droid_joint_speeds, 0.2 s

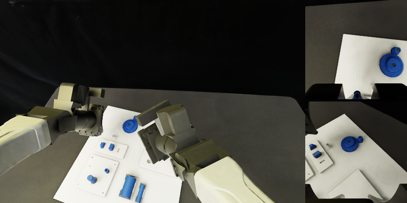R joints 29 105 75 -17 -9 -8, 395 -8 89, 51 46 -73, 65 -76 -3, 50. L joints -5 109 79 -27 -1 -1, 443 212 66, 55 -4 -83, -6 -100 0, 10. Camera 198 -25 569, 62 9 -78, 10 -99 -3

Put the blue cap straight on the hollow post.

[-0.15, -0.48, -0.53, -0.01, -0.05, -0.06, 0.32, -0.20, -0.14, -0.26, 0.21, -0.03, -0.02, 1.00]
